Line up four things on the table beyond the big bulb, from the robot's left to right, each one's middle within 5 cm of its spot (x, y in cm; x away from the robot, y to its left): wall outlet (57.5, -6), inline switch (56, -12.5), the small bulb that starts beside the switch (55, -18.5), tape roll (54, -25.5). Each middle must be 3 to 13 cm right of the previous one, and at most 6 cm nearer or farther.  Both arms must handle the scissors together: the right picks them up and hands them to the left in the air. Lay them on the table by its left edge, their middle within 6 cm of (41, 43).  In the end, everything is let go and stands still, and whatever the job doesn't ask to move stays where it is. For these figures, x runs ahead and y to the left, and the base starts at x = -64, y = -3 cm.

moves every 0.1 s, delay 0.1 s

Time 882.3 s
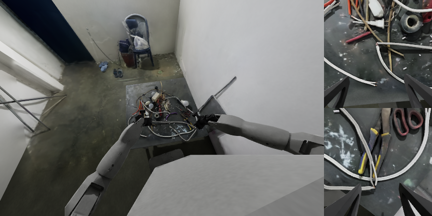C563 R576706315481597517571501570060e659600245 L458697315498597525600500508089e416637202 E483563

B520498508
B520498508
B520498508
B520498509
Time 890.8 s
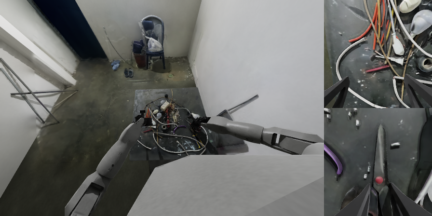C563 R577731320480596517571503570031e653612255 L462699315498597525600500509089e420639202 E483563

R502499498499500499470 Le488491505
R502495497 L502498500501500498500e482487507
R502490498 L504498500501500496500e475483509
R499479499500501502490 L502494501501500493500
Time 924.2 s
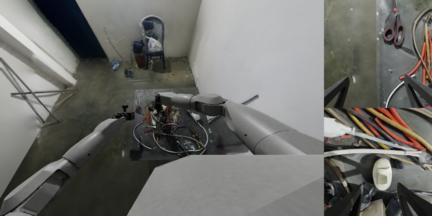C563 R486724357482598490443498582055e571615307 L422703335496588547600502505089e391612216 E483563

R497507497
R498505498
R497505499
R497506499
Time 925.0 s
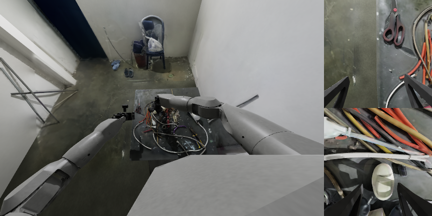C563 R485729356481598489444498583055e567618304 L422703335496588547600502505089e391612216 E483563

R497502500501500500495
R498500500501500501495
R498499501501500501491
R499499502500500501491
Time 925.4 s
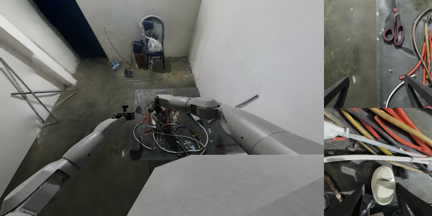C563 R485730356481598489443498582045e566618304 L422703335496588547600502505089e391612216 E483563

R498498502500500500491
R499498501500501500491
R498497500500501500491
R500498501501500500491
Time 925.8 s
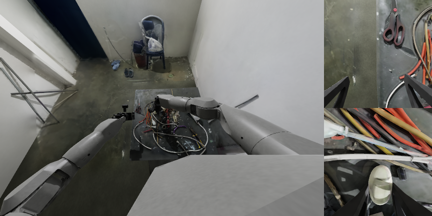C563 R485730356481598489444498583035e565618303 L422703335496588547600502505089e391612216 E483563

R499498501500500500491
R499498501500500501495
R500498500500500500495
R501499500500500500495
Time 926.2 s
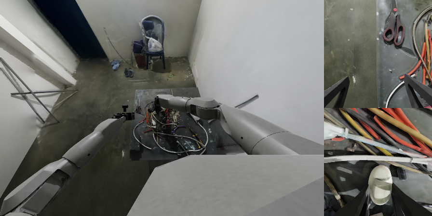C563 R484730356481598489443498582034e565619303 L422703335496588547600502505089e391612216 E483563

R500499501500500500505
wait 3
R500498501500502500500
R500497502500505500500
R500495503500510500500
R498493503500513500500
R502485504500516500500
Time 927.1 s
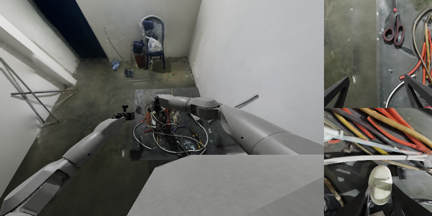C563 R484729357481598492453498588034e568619304 L422703335496588547600502505089e391612216 E483563

R504477505500518500500
R507470505500516501500
R511467506500514500500
R515467505500513500500
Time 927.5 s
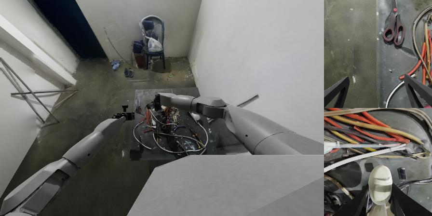C563 R485718359479598496474498597034e576618305 L422703335496588547600502505089e391612216 E483563

R517468506500514500500
R524476508500516500500
R531483510500518500500
R537494510499518499500
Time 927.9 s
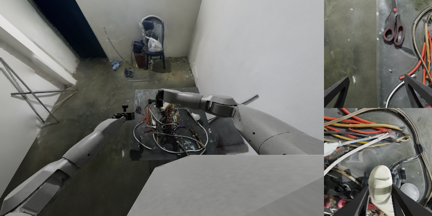C563 R492707363478597502496497600035e588617304 L422703335496588547600502505089e391612216 E483563

R540500509499517499500
R538503509499517499500e523510483
R536503508499517500500e520511483
R536505508499517499500
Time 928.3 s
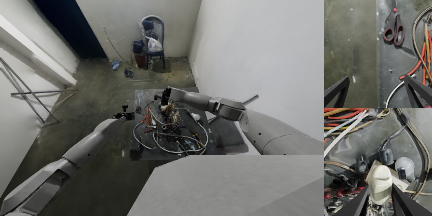C563 R506705370479597507521497598035e597620300 L422703335496588547600502505089e391612216 E483563

R535504507499516499500
R536504508499516499500
R535504507499517500500
R536503510499517500500
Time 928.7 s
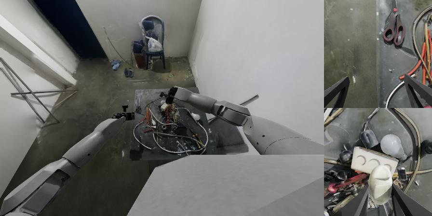C563 R518708373480597511543498590035e604621296 L422703335496588547600502505089e391612216 E483563

R539499514500517499500
R541492523501518499500
R539490525502517499500
R536494519501516499500
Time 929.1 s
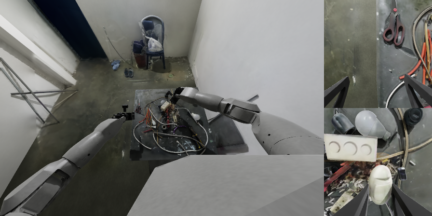C563 R533708378484598515563498578035e611616297 L422703335496588547600502505089e391612215 E483563

R536499514500517499500
R535501511499517500500
R537503510499517500500
R537505509499516500500
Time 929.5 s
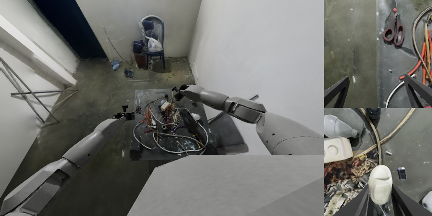C563 R544707384487597519579498561035e616615296 L422703335496588547600502505089e391612215 E483563

R539507509499517499500e509496497
R537510508498517499500e507495500
R535508512499516499500
R532511516501516499500
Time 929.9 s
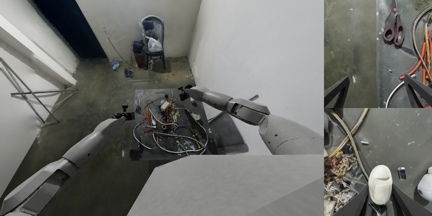C563 R562711390494598520593498538035e617616295 L422703335496588547600502505089e391612215 E483563

R526518512501515500500
R516527504499511501500e489502503
R509529497498508500500e488500505
R507520501499506500500
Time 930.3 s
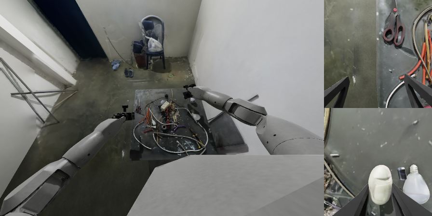C563 R570722390498598519597497523035e615617295 L422703335496588547600502505089e391612215 E483563

R501506506501504501500
R498503508
R499506504
R499508502500501501500
